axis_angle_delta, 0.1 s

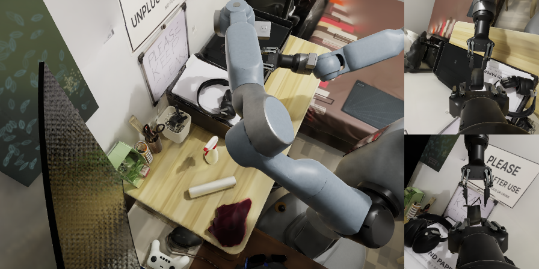R 608 -46 346, 80 60 -3, 53 -68 51, 32. L 618 -18 383, 26 -44 -86, -61 61 -50, 57. Camera 145 566 1141, 35 -30 -89, -65 -76 -1

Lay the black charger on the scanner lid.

right position: 0.0 0.0 0.0; rotation: -0.06 -0.37 -0.93 0.1; gripper: 1.8
left position: 0.0 0.1 0.0; rotation: 0.65 0.74 -0.20 0.3; gripper: 5.8
